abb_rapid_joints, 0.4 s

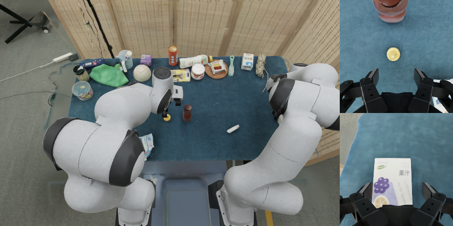R joints -19 34 -14 -113 -13 124 101, 400 -577 32, -47 -8 -88, -18 98 1, 85. L joints -11 -3 -9 -149 1 146 23, 412 100 141, 1 2 -100, -100 -2 -1, 62. Camera -45 53 1088, 42 2 -91, 0 -100 -2
T_ROB_R: MoveAbsJ [-18.6,34.1,-13.9,-113.0,-12.7,123.8,101.4], vmax, fine, tool0;
T_ROB_R: g_MoveTo 84.9;
T_ROB_L: MoveAbsJ [-11.3,-2.9,-8.6,-148.9,1.0,146.0,22.9], vmax, fine, tool0;
T_ROB_L: g_MoveTo 61.7;

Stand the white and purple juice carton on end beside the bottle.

T_ROB_R: MoveAbsJ [-18.8,35.7,-14.1,-111.8,-12.8,124.9,101.4], vmax, fine, tool0;
T_ROB_R: g_MoveTo 31.4;
T_ROB_L: MoveAbsJ [-11.7,-8.2,-8.2,-149.6,-2.1,141.3,25.5], vmax, fine, tool0;
T_ROB_L: g_MoveTo 62.2;
